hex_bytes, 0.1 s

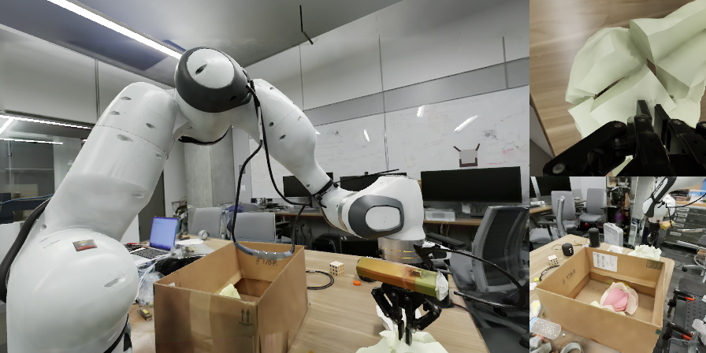R 285 352 484, -1 100 0, -73 0 68, 8. Camera 538, 0 -3 100, 100 6 0

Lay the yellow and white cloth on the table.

8137FF842800800800FE9
